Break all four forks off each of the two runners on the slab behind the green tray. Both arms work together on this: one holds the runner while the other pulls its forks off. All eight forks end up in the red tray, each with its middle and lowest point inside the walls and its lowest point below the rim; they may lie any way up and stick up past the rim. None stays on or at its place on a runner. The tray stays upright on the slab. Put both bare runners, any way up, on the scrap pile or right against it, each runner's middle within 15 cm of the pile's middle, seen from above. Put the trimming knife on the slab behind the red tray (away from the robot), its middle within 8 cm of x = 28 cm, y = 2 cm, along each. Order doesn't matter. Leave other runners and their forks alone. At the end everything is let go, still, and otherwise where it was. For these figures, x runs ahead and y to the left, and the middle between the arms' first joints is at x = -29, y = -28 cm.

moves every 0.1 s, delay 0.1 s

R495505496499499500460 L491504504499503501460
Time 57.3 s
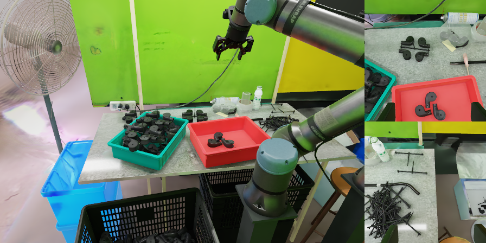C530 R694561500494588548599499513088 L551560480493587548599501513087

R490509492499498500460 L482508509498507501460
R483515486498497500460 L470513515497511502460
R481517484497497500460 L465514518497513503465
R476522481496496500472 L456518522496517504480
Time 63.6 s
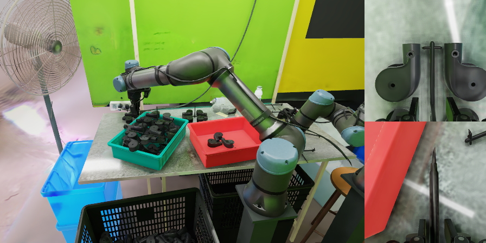C530 R619661465470593520581514558025 L436659541500600500491500400035

hold
R500501501500499500475 L500498500500500500464
R499501501500499500475 L500498500500500500464
R500500501500500500476 L501498500500500500466
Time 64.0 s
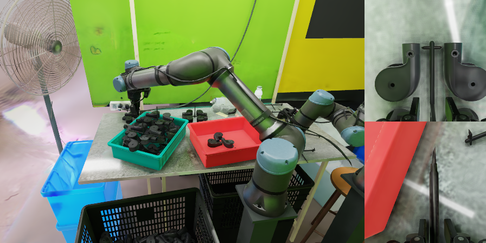C530 R619661465470593520580514558019 L436659541500600500491500400026

R500500500500500500488 L500498500500500500481
R500500500500500500488 L500498500500500500495
R500501500500499500488 L500498500500500500495
L500498500500500500495
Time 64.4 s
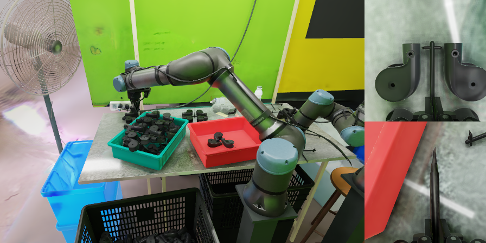C530 R619661465469593520580514558012 L436659541500600500491500400005

hold
L500498501
hold
hold
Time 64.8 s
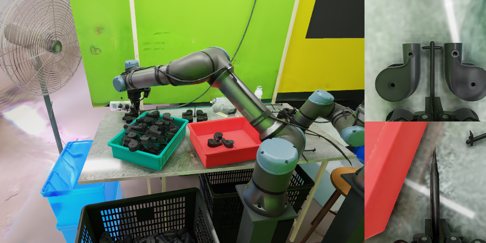C530 R619661465469593520580514558012 L436659541500600500491500400005

hold
hold
R496499505 L500491500
R492498510 L500483500
R493489511 L500470500
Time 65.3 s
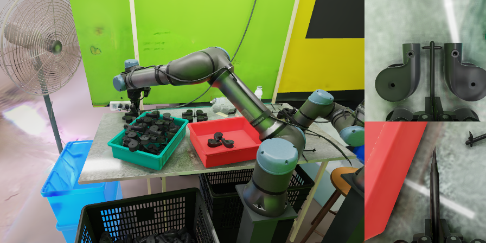C530 R618661466469593520580514558012 L436657541500600500491500400005

R497480507 L500463500
R501467504 L500451500
R503460503 L500445500
R502449504 L507438499
